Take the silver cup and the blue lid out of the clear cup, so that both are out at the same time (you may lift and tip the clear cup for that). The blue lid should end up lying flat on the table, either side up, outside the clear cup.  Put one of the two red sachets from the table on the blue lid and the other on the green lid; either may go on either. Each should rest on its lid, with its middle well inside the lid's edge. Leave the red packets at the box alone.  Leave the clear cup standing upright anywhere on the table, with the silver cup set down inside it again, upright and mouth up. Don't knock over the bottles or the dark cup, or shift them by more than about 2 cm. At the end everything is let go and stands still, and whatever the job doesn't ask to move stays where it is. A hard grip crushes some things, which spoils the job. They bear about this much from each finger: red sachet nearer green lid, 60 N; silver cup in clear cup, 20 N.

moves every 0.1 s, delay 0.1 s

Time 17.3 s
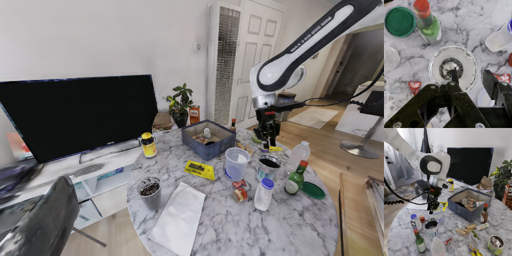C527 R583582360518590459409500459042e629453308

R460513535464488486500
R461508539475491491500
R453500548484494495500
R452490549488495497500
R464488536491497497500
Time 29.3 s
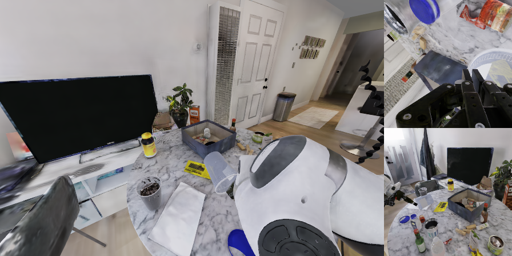C527 R543593333525561575423560476009e603460282

R518483533464523496491
R514478532465523498491
R512475532465523501491
R513473532465523502491
R515474532465523503491
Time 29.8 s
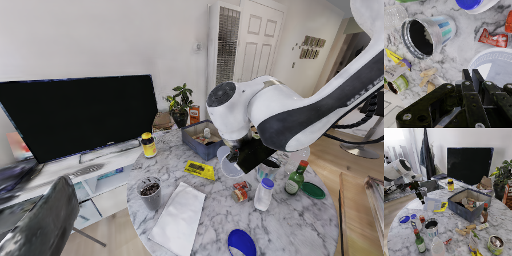C527 R554584350545586525417551475009e612455296

R514477531465523505491
R513481531464524507491
R511486532464524509491
R508493535465525511491
R507499538465525513491
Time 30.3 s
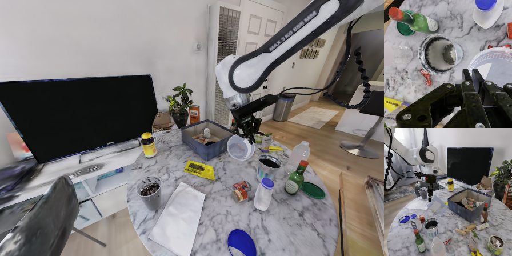C527 R564575361538590477408534482008e617457307

R506505540466525515491
R505509541467524517491
R505514543469524519491
R505518544471524521491
R504530542475523520491
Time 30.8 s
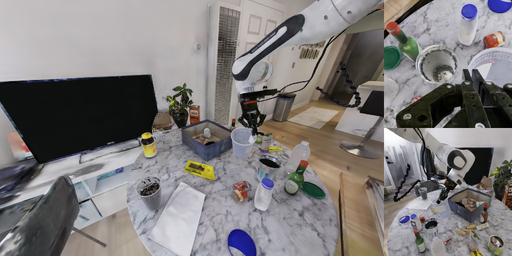C527 R574576377499574432401507508008e619468328

R504540540478521519491
R497550528485514513491
R490556517491507507491
R484549508495502503492
R480539504497500501492
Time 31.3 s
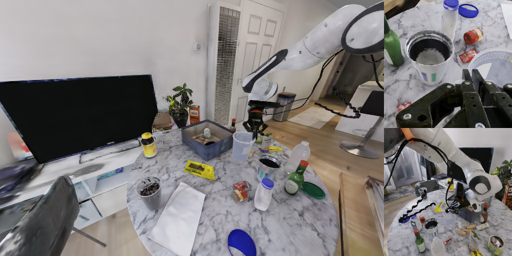C527 R579590386475559423404493526008e623482343

R481528505
R485520507
R488514508
R489510508
R489509507500503500538
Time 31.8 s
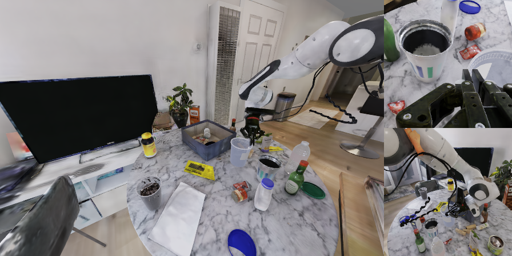C527 R577597385476557422403493525008e621488346

R490509507500503500538
R490509506500503500537
R490509506500503500527
R492509505500502499518
R495507504500501499510
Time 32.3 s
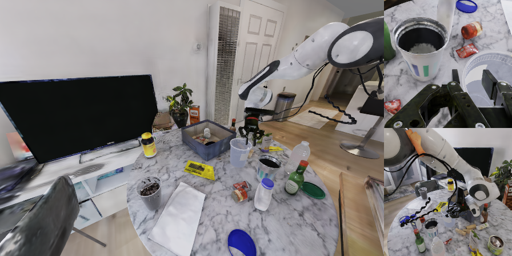C527 R576598386474557422404492526041e621489347

R497504502
R499501501
hold
R500498499
R500498499
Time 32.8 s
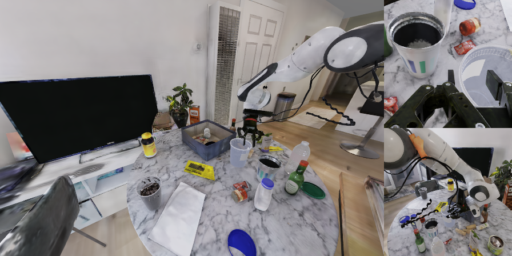C527 R574600387474558422404493527046e620491347

R501498498
R501498498
R501498498
R501498498
R501498498
R501498498
R501498498
R501498498
R501498498
R501498498
R501498498
R501498498
R501498498
R501498498
R501498499
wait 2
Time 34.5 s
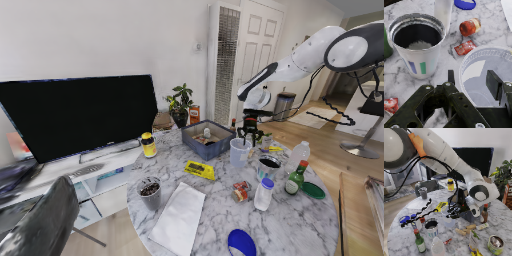C527 R575600387474557422404493527046e620491347

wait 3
R502495498
R503489496
R504478494502499500500
R504468494504498499500
R508468486513494498500
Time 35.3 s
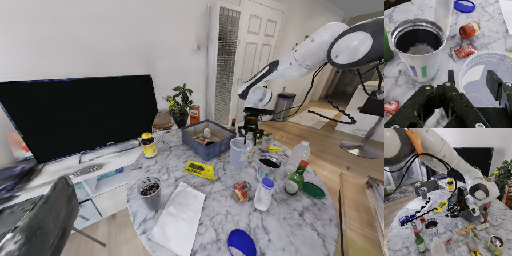C527 R575595386473557423404492527046e620485343

R512473478522489497500
R515483468532485496481
R517489460538482496481
R520494454540480497484
R523497451541480497494
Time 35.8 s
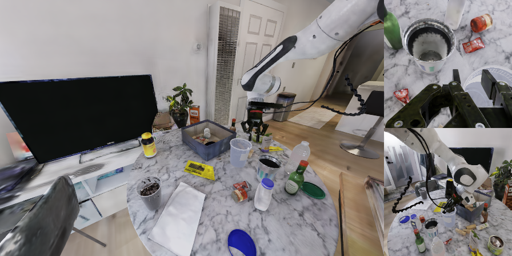C527 R577589379488582444401492510027e623465326

R525501452541480498500
R525504454541480499500
R522507460536482499500
R517510465532484500500
R510510475523489501500
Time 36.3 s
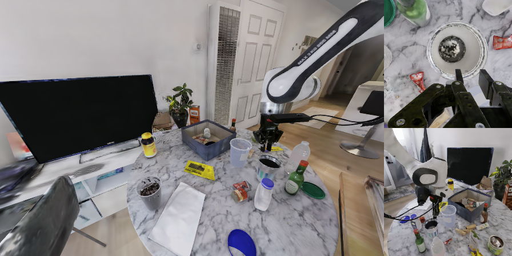C527 R585593365501598482401498485028e633449303

R505509484516493502500
R500504496510496502500
R496499504506497502500
R493495508505497501500
R492493509504498501500
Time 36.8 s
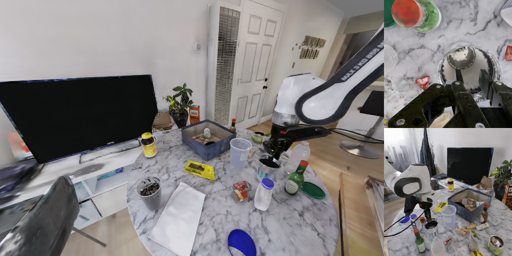C527 R589597357501600497402501479028e638446298

R492493509504498501500
R492494509504498501500
R493495507503498501500
R494497505
R496498503
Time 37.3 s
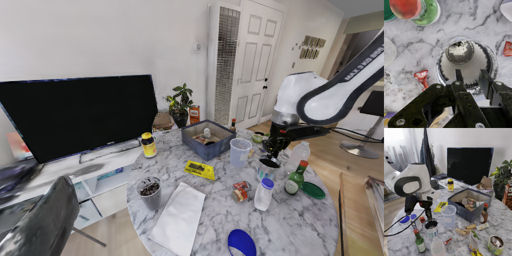C527 R588596359500600500403500477028e639446297

R498500502
R499500502
R499501502
hold
hold
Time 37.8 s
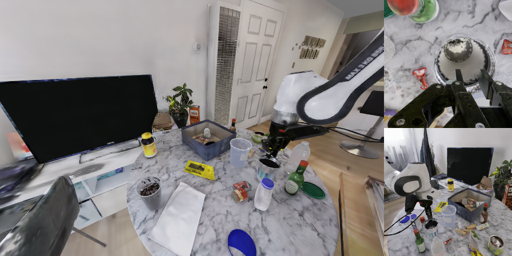C527 R587595359500600501403500477028e639446297

hold
hold
hold
hold
hold
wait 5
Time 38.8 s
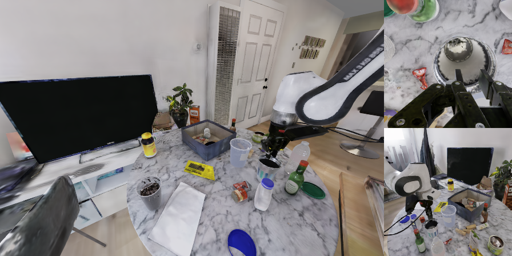C527 R587596359500600500403500477028e638446297

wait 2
R501502499
R501505500
R501507500
R500509500
R499510501
R498509501
R498510502
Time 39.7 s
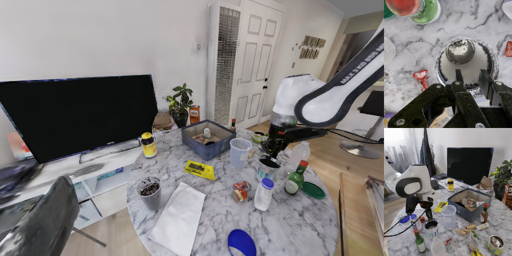C527 R588598359502600500403501476028e636447299

R498510502
R498510502
R498510501
R498510501
R498509502
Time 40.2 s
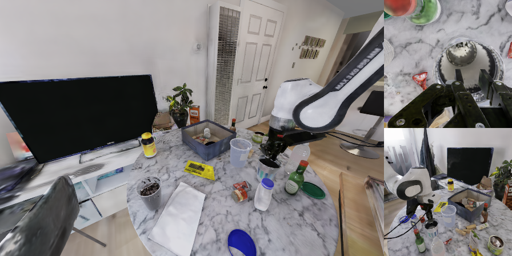C527 R588601359502600500403502477028e634448301

R498510502
R498510502
R498509502
R499507502500499502534
R499504503500499502534
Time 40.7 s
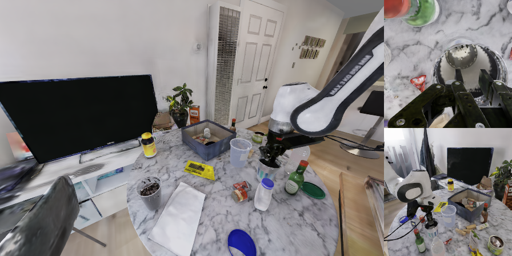C527 R588605359502600500402502478030e631449303

R499502503500499502531
R499501503500499502522
R499500503500499502513
R500500502
R500500502
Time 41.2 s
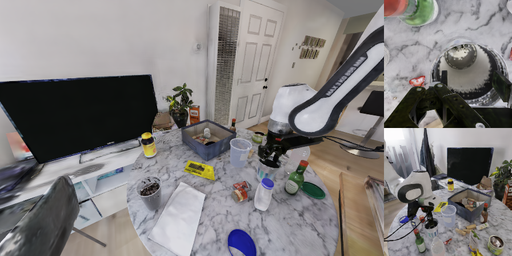C527 R587605359501600499403501478062e630450303

hold
hold
hold
hold
hold
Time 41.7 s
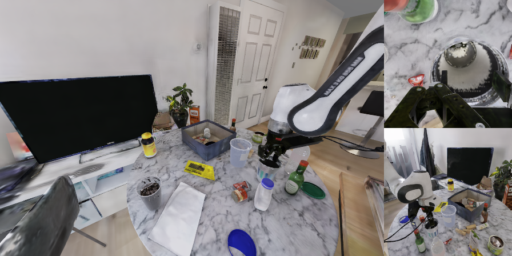C527 R587605360500600500403500477062e630450304

hold
R501503499
R501506499
R501508499
R501510499
R501510499
R501510500
R501510500
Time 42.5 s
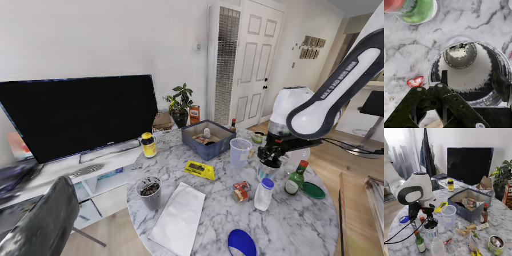C527 R587607359500600500403500477061e628451305

R501513499
R502515499
R500500500500500500500
R500500500
hold
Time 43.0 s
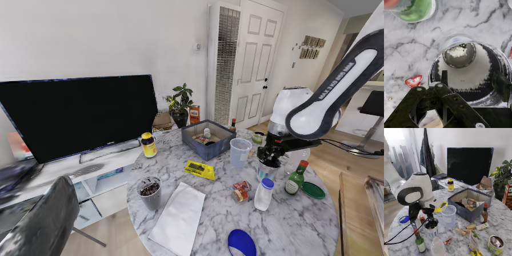C527 R587608360498600500403499477061e629451305

hold
R500489500
R500478500
R500455500
R501435499
R500419500
R500412499
R499412502
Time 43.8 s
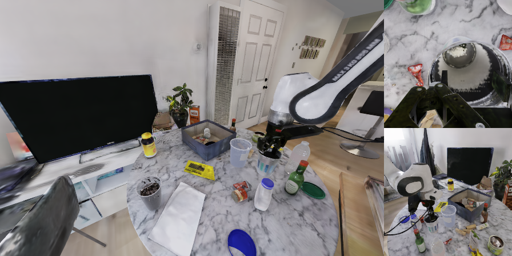C527 R585594362498600500403498476061e637447298

R499415506
R493424517
R488432526501502498500
R483454534501502497500
R480474538500502496500
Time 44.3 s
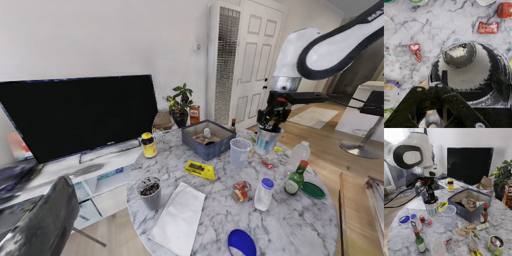C527 R578563368495600501403495475061e649444288

R479489539499502495500
R477504541498502495500
R477512539498502496500
R479515535498502496500
R482514530498501497500
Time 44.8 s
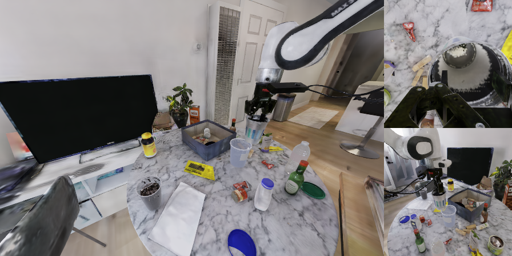C527 R570561380496600502403497477061e642445294

R487508522498501498500
R490505519
R492503516
R493502515
R494502513
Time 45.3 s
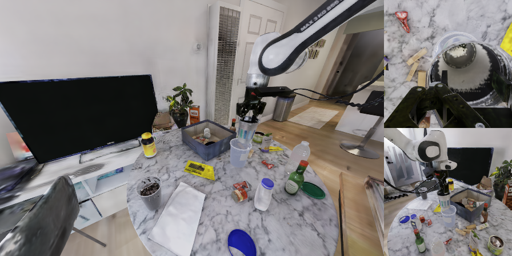C527 R565566387497600501403497477061e634448301

R495502512
R496502511
R496502510
R497502510
R498501508
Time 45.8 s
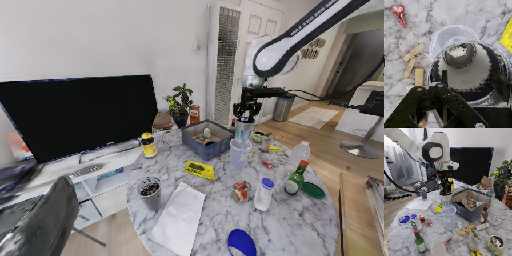C527 R563567390497600501403497477061e631450304

R500500506
R501499504
R501498503
R501497502
R502497502
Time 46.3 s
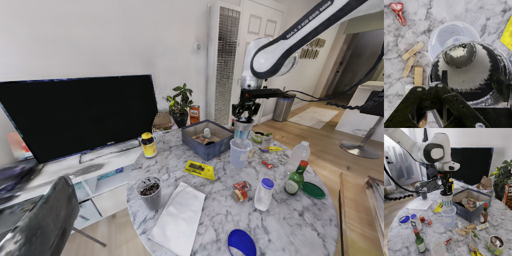C527 R562568391497600501403498477061e630450305

R502497501
R501498500
hold
hold
hold
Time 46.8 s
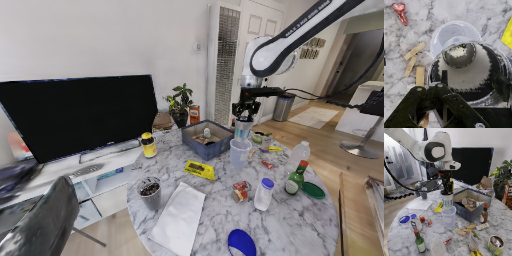C527 R563567392498600500403498478061e630450305

hold
hold
hold
hold
hold
